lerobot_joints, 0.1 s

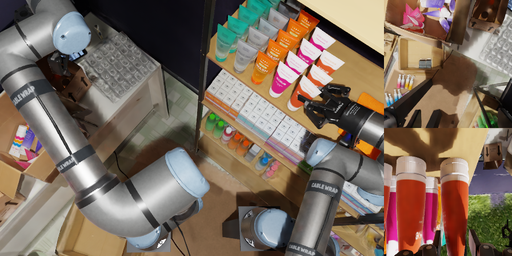R joints -116 -60 -125 -45 153 132, 345 -259 658, 65 68 -34, -73 69 -1, 37. L joints -56 -91 -70 -110 96 -41, 454 391 641, -7 8 -99, 96 -25 -9, 88. Camera -12 64 1463, 31 -1 -95, -1 -100 1
{"right_j1.pos": -115.8, "right_j2.pos": -60.1, "right_j3.pos": -125.4, "right_j4.pos": -44.6, "right_j5.pos": 153.2, "right_j6.pos": 132.2, "right_grip.pos": 42, "left_j1.pos": -55.9, "left_j2.pos": -91.1, "left_j3.pos": -69.9, "left_j4.pos": -109.6, "left_j5.pos": 95.9, "left_j6.pos": -41.3, "left_grip.pos": 100}

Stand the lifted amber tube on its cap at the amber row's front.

{"right_j1.pos": -120.1, "right_j2.pos": -59.4, "right_j3.pos": -123.8, "right_j4.pos": -54.4, "right_j5.pos": 155.7, "right_j6.pos": 124.0, "right_grip.pos": 43, "left_j1.pos": -55.9, "left_j2.pos": -91.1, "left_j3.pos": -69.9, "left_j4.pos": -109.6, "left_j5.pos": 95.9, "left_j6.pos": -41.3, "left_grip.pos": 100}
